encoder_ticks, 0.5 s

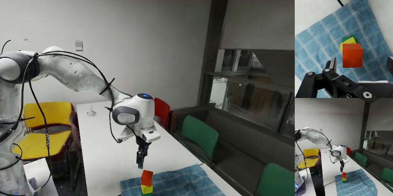R joints -28 14 -6 -116 4 130 18, 496 -327 217, 2 2 -100, 81 59 3, 88. Camera 88 -798 749, 63 71 -31, 76 -65 4
1730,2210,1978,731,2095,3532,2253,88

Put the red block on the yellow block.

1742,2196,1969,712,2074,3529,2275,87
